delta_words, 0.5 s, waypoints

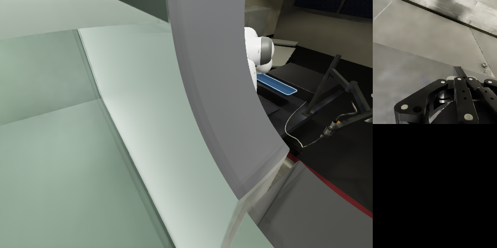R 267 889 473, -22 93 -28, 79 0 -61, 0. Camera 957, 0 66 76, 100 0 0

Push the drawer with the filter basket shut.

R left 67 up 3 near 40 tipnear 1 tipleft 1
